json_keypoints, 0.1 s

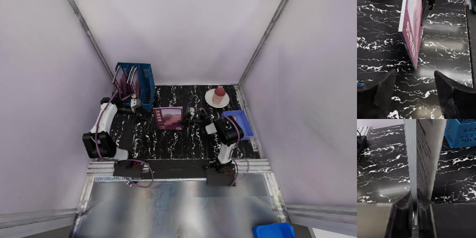R 280 -16 115, 6 100 -7, 99 -7 -9, 4. L 259 196 231, 17 -91 -37, -98 -18 0, 65. Camera -189 -31 975, 50 2 -86, 5 -100 1
{"right": {"points": [272.9, -135.1, 123.3, 267.8, -14.8, 116.3, 292.1, -16.4, 114.0]}, "left": {"points": [239.2, 305.9, 275.7, 217.1, 188.5, 231.5, 301.0, 203.7, 231.4]}}

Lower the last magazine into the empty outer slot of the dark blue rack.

{"right": {"points": [277.1, -127.3, 119.4, 274.8, -6.9, 115.8, 294.7, -8.2, 115.5]}, "left": {"points": [241.0, 306.6, 275.5, 219.5, 189.7, 230.3, 302.5, 204.7, 230.7]}}
